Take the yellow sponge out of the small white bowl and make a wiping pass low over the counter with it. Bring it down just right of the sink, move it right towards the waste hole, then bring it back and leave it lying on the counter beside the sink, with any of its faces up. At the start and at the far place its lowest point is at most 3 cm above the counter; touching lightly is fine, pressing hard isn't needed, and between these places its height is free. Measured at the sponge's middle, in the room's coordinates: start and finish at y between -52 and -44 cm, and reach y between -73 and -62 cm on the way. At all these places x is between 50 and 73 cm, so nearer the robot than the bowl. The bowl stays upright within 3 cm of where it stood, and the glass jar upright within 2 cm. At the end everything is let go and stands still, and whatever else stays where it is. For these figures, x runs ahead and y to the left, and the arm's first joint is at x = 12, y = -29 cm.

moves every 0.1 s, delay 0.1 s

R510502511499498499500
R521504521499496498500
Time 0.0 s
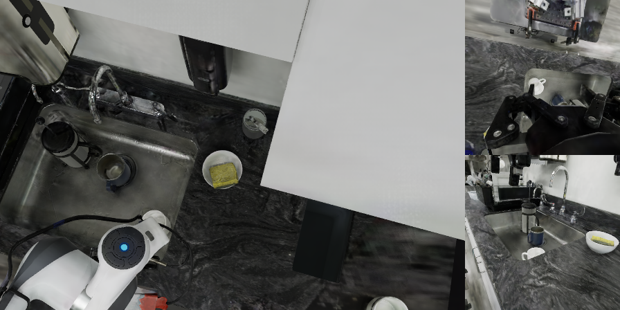C573 R435765265478598498403479513088e395668165

R531506532498495497500
R538508539498494496500
R540509541497493496500
R541510543497493496500
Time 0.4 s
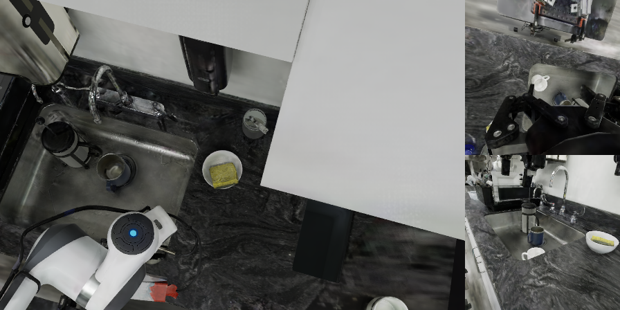C573 R441766271481598497402481510088e397667173

R541510543497493496500
R541509542497493496500
R540510542497493496500
R541511543498493495500
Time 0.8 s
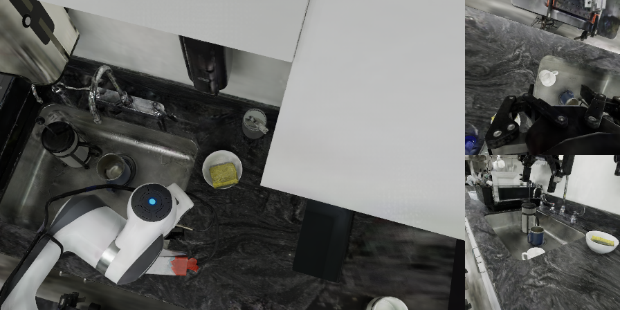C573 R451769281485599493401485504088e401667188

R539512542498493496500
R539513542498493496500
R539515543498493496500
R538515542498493496500
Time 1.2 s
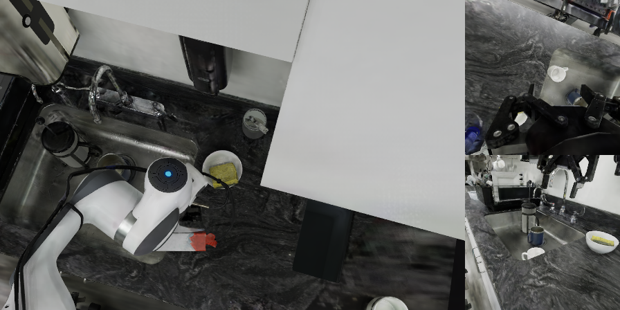C573 R461772291489599490401489498088e405669202

R538517542498493496500
R538519542499493497500
R538519541499493497500
R538520541499494497500
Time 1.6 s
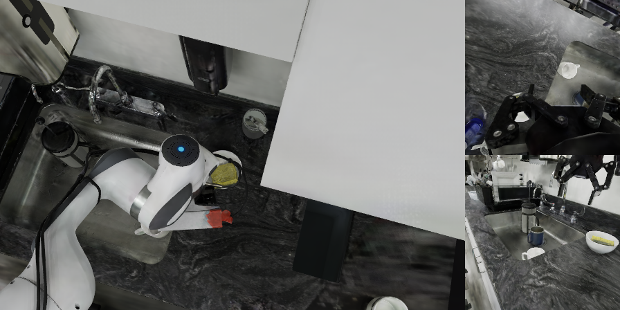C573 R470777301494599487401493492088e409674215

R539521541499494497500
R537521540499494497500
R537523540499494497500
R534522538500494498500
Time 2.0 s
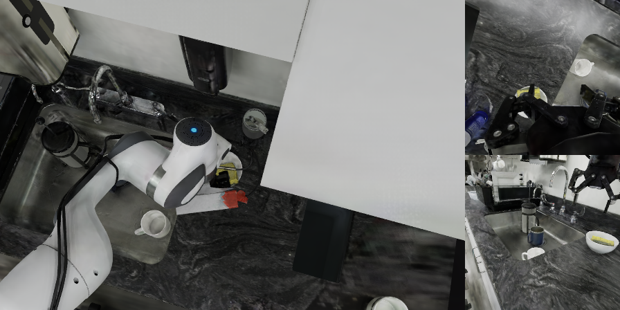C573 R479783310499599484401497487088e412681227

R530520535500494499500
R526517532500495499500
R522513528500496500500
R517510524500497500500
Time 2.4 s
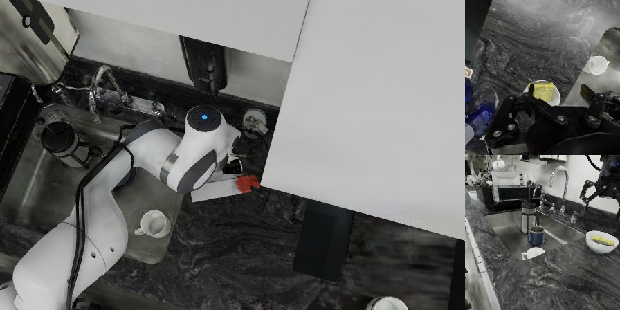C573 R487790317504598483402501482088e416689236

R513507520
R511505516500498501500
R509503514
R508503513500498502500
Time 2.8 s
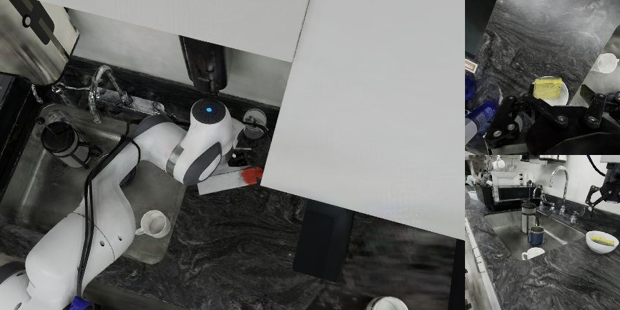C573 R491792322506598483402502480088e418694240

R507503512500498502500
R507504512
R506503510
R504502508
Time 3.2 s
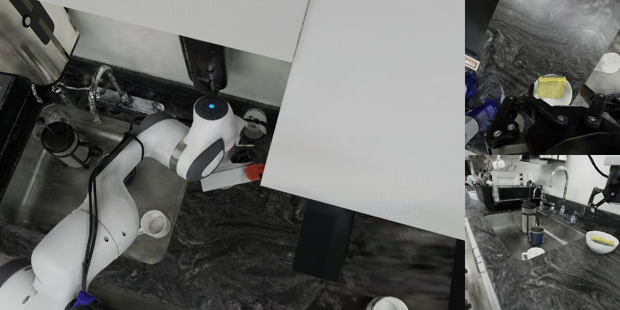C573 R493794324507598482402503479088e419697242

R502500507
R501499506
R500498506
R500498505501499502500
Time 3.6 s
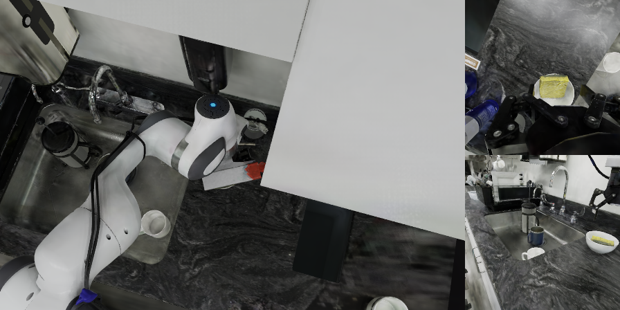C573 R494794324507598482402503478088e420698243

R501499504
R501500503
hold
hold
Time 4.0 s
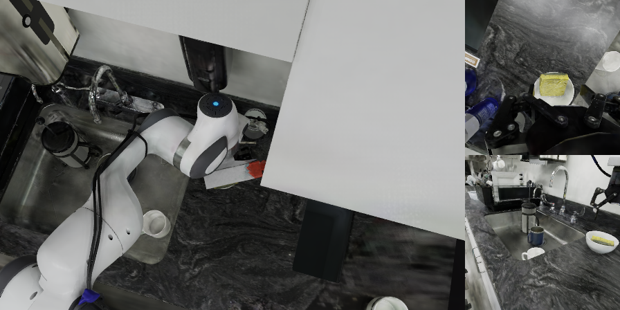C573 R494794325505598483403501478088e421699243

hold
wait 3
R499507500500499500500
R498515500
R498525501500497500500
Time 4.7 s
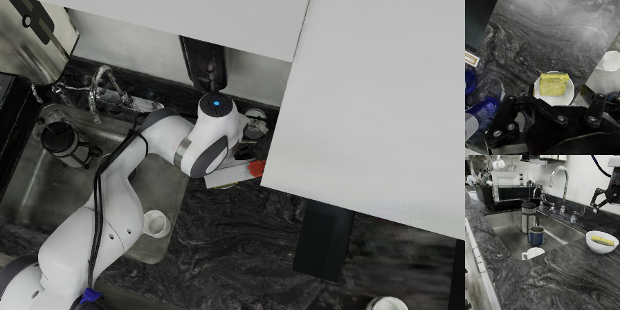C573 R494794326505598483403501477088e421700243

R498532501501497500500
R500528501501497499500
R501526500
R501522499
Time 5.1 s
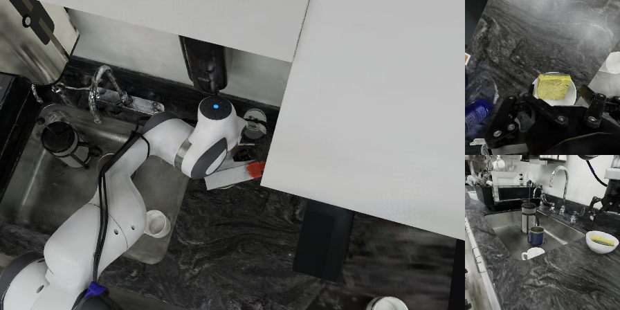C573 R493802326505598481403500475088e422702245

R502520498
R501517498
R501515498
R501513498
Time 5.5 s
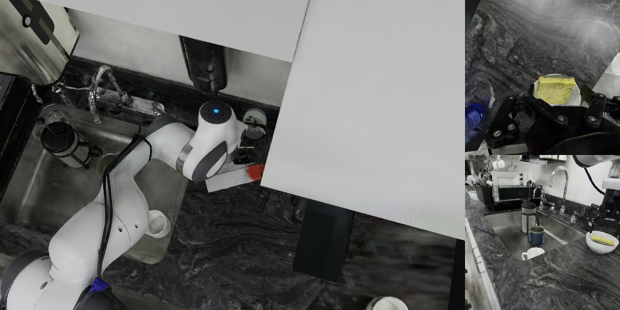C573 R493807325505598481403500474088e422704246

R501513498
R501512498
R501512499
R501511499
